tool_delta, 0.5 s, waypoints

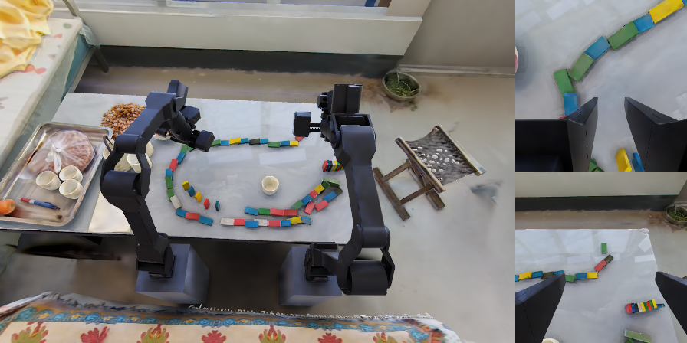R 196 572 495, 1 65 76, 100 0 -2, 86. L -206 748 537, 14 97 18, 91 -6 -40, 26. Camera 845, 2 87 50, 100 -2 0

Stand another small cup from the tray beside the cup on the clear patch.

R500500500500500500501 L383343456517504428499
